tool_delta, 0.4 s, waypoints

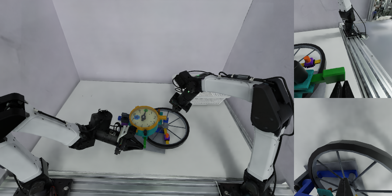R 156 550 529, -31 93 20, 78 37 -50, 0. L -16 527 299, 94 28 -18, -20 5 -98, 0. Camera 666, 2 66 75, 100 -2 0

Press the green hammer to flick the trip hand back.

R500500500500500501500 L505495482502502501500
